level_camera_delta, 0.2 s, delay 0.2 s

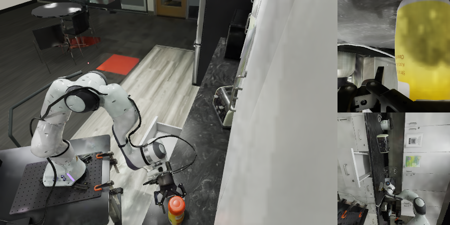R 26 958 379, 29 40 -87, 95 0 32, 88. Camera 1050, 0 68 74, 100 0 0

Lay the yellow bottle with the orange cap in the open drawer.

R508507495499499500500
